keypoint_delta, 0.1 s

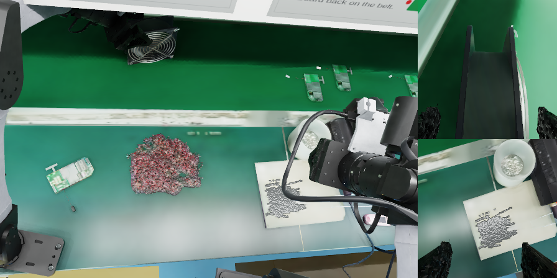R 303 484 172, 8 90 44, 98 1 -20, 57. L -34 633 528, 73 64 24, 32 -2 -95, 76. Camera 718, 18 91 37, 98 -19 0

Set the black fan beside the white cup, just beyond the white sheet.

R500500500504500499495500501 L506504500500499506503497497
